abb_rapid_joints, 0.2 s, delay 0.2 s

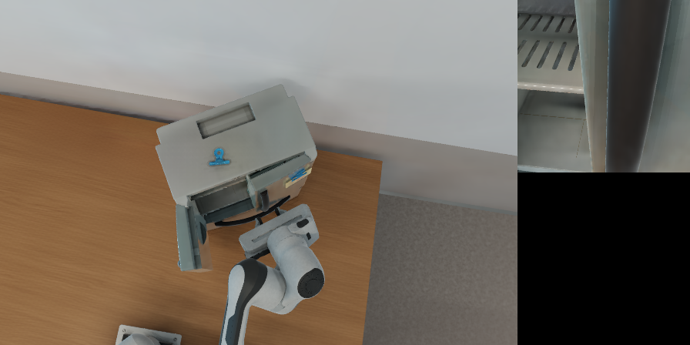R joints 58 -59 -78 -113 -21 122 -12, 494 -323 453, 56 43 -71, 62 -78 1, 44. Camera 317 -326 1740, 22 4 -97, 20 -98 0
MoveAbsJ [57.9,-58.5,-78.3,-112.9,-20.9,122.3,-11.6], vmax, fine, tool0;
g_MoveTo 43.7;

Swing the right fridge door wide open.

MoveAbsJ [61.2,-59.2,-79.5,-112.0,-20.3,125.7,-9.9], vmax, fine, tool0;
